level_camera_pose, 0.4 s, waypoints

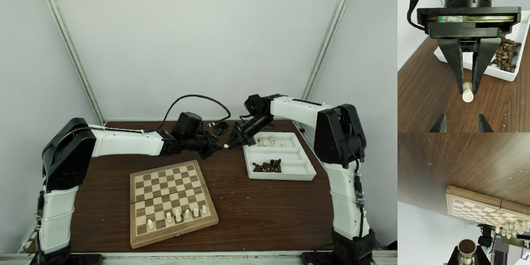R 122 524 562, -71 69 -13, 39 24 -89, 15. L 71 496 538, 74 49 47, 39 25 -88, 32. Camera 656, 0 63 78, 100 1 0
R530631391429569487539524411015 L518624385574549547539525412032

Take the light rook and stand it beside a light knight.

R530631391429569487539524411000 L519624384574550545538524411033
